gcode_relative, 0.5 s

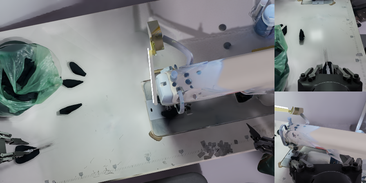R 301 -333 236, 79 21 -58, 27 -96 2, 89. L 396 289 42, 0 -62 -79, -100 -1 1, 27. Camera 92 32 1321, 30 -7 -95, -22 -98 0

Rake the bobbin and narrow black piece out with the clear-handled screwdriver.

T2 G91 G1 X-0.2 Y6.5 Z0.5 A0.3 B0.1 C0.9 S26.5
